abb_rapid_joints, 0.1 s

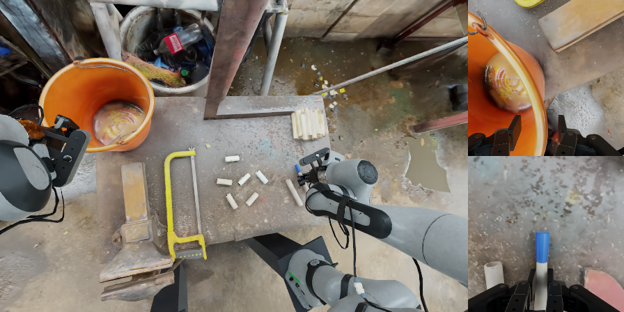R joints -7 8 -13 -161 8 167 -31, 342 -445 20, 0 0 -100, 5 -100 0, 18. L joints -19 26 21 -95 -17 125 140, 696 264 226, 11 -10 -99, -73 67 -15, 49. Camera 493 33 876, 4 -26 -97, -36 -91 22
T_ROB_R: MoveAbsJ [-7.0,7.6,-13.2,-160.6,8.0,167.1,-31.0], vmax, fine, tool0;
T_ROB_R: g_MoveTo 18.1;
T_ROB_L: MoveAbsJ [-19.4,25.5,20.6,-95.3,-17.1,125.3,140.0], vmax, fine, tool0;
T_ROB_L: g_MoveTo 48.8;

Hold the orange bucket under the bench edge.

T_ROB_R: g_MoveTo 0.0;
T_ROB_L: MoveAbsJ [-18.9,27.2,20.5,-93.6,-17.1,124.3,140.0], vmax, fine, tool0;
T_ROB_L: g_MoveTo 7.4;
